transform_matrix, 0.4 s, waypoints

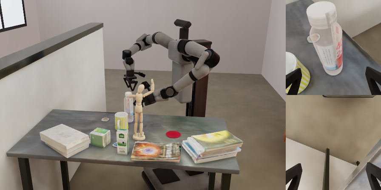R 304 -174 135, 0 3 -100, -1 100 3, 89. L 350 144 146, 52 -73 -46, -84 -54 -9, 89. Camera 921 1758 819, -32 -88 -34, -94 35 0
right matrix: -1.000 -0.010 0.002 0.304 -0.009 0.999 0.033 -0.174 -0.002 0.033 -0.999 0.135; gripper: 0.089
left matrix: 0.183 -0.837 0.515 0.350 -0.427 -0.540 -0.725 0.144 0.885 -0.087 -0.457 0.146; gripper: 0.089

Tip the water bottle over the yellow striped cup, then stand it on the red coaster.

left matrix: 0.186 -0.768 0.613 0.354 -0.243 -0.641 -0.728 0.137 0.952 -0.014 -0.305 0.150
